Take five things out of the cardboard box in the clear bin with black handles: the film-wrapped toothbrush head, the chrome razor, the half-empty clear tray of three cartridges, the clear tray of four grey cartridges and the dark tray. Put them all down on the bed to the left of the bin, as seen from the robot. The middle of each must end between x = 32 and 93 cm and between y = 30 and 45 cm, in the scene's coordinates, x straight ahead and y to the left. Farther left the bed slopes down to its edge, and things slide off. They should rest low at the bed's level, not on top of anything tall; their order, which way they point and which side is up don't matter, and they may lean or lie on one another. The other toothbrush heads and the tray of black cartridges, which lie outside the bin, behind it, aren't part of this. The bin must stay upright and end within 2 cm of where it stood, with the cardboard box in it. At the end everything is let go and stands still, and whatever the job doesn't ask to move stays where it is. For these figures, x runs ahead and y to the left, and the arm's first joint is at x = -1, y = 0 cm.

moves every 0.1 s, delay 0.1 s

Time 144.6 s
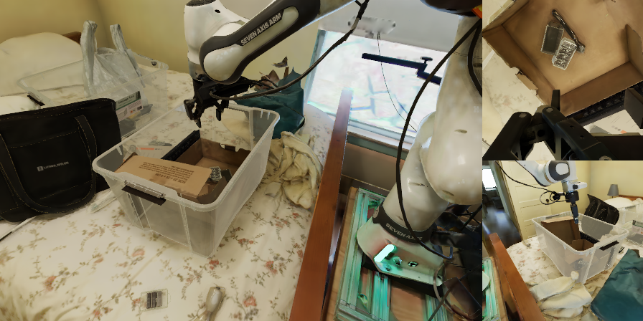C538 R484605435501598519415511448066e583496373

R493538534499513503500
R493542531499513503500
R491545528499514503500
R490547525499514504500
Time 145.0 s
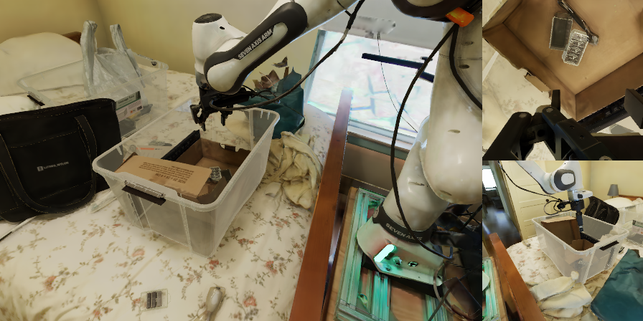C538 R487617445501598520409509459066e578499377

R490549522499514504500
R489551519499513503500
R490552516499513503500
R489553514499510502500
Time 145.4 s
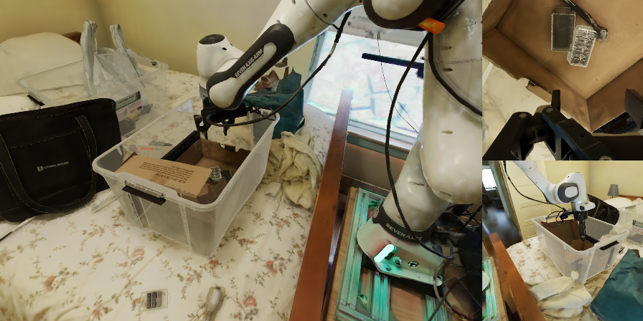C538 R488628449501598519406507467066e573504381

R489553513499507502500
R488551513499505502500
R488546513499504502500
R488540513499503502500
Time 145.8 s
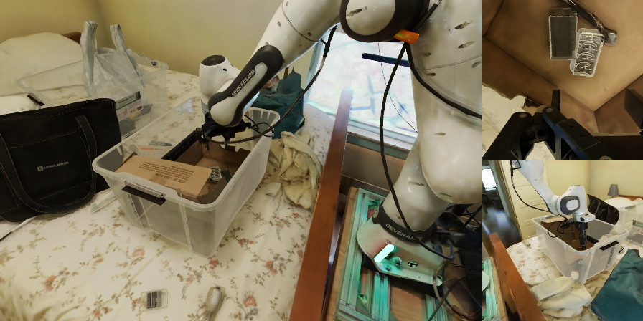C538 R489642451501598519404507472066e567509384

R488528511499503501500
R488524509499503501500
R488521508499503502500
R488520507499503502500
